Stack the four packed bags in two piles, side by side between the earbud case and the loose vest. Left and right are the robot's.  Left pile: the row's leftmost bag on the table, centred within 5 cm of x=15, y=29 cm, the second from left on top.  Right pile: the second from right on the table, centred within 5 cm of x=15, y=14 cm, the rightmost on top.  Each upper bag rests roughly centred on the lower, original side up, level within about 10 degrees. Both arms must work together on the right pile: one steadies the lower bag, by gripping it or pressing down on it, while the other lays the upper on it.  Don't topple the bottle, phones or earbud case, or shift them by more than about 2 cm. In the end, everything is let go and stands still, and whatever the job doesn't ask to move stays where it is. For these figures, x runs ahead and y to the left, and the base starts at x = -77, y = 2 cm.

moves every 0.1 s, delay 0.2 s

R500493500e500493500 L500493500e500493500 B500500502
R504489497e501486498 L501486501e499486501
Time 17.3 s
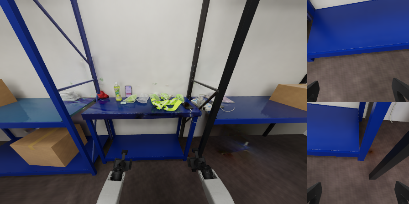C525 R582686366507560580599487501089e575658214 L436691364490562578599516500090e445658213 E500524

R504483496e502481498 L502478501e499481501
R504482497e502479498 L502477501e499479501
R504480497e502478498 L501476501e499477501
R504480497e501477497 L501476501e499477501
R504481497e501477497 L501476501e499477501
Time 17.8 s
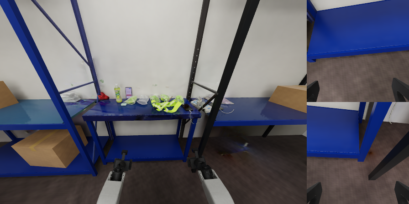C525 R582686366507560580599487501089e575658214 L435691364490562578599516500090e445658213 E500524

R505480497e502477497 L502476501e499477501
R505480496e502477497 L502476501e499477501
R505480497e502477497 L502476501e499477501
R505480497e501477498 L501476501e499477501
R505480497e501477498 L501476501e499477501
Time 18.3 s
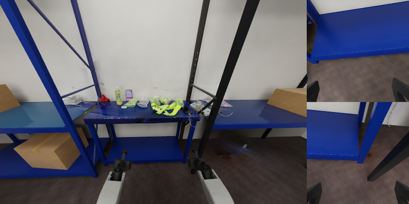C525 R581686366507560580599487501089e575658214 L435691364490562578599516500090e445658213 E500524

R505481496e502477497 L501476501e499477501
R504480497e502477497 L501476501e499477501
R505480497e502477498 L501476501e499477501
R505480497e501477498 L501476501e499477501
R504480497e501477497 L500476500e499477500
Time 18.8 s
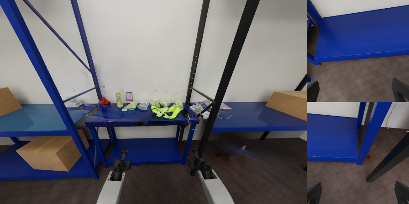C525 R581686366507560580599487501089e575658214 L435691364490562578599516500090e445658213 E500524

R505480497e502477497 L501477500e499477500
R505480497e502477497 L501477500e500477500
R505480497e502477497 L501477500e500477500
R505481496e502477497 L500477500e500477500
R505480497e501477497 L500477500e499477500
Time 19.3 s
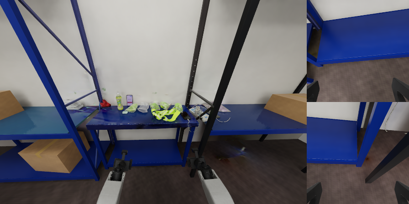C525 R581686366507560580599487501089e575658214 L435691364490562578599516500090e445658213 E500524

R503479497e501477498 L500477501e499477500
R503479498e501477498 L500477500e500477500
R503479498e501477498 L500477500e500477500
R503479498e501477499 L500477500e500477500
R503479498e501477498 L500477500e499477500
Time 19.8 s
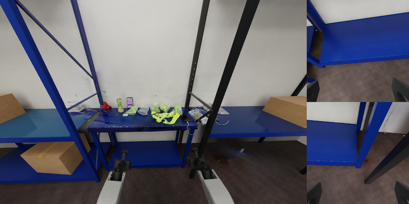C525 R581686366507560580599487501089e575658214 L435691364490562578599516500090e445658213 E500524

R503479498e501477498 L500477500e499477500
R502478499e501477499 L500477500e500477500
R502478499e501477499 L500477500e500477500
R502478499e501477499 L500477500e500477500
R502479498e500477499 L500477500e499477500
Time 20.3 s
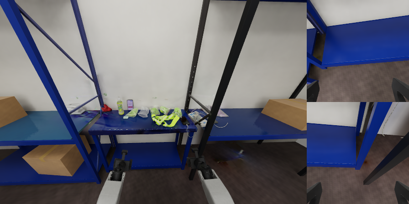C525 R581686366507560580599487501089e575658214 L435691364490562578599516500090e445658213 E500524

R502479498e500477499 L500477500e499477500
R501478499e500477499 L500477500e500477500
R501477500e501477500 L500477500e500477500
R502477500e501477500 L500477500e500477500
R501478499e500477499 L500477500e499477500
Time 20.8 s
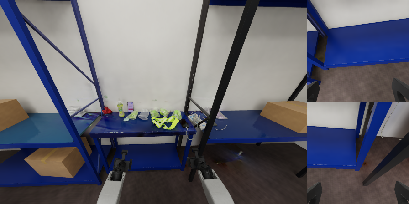C525 R581686366507560580599487501089e575658214 L435691364490562578599516500090e445658213 E500524

R501478499e500477499 L500477500e500477500
R501478499e500477500 L500477500e500477500
R501478500e500477500 L500477500e499477500
R501478500e500477500 L500477501e499477500
R501477500e500477500 L500477501e500477501
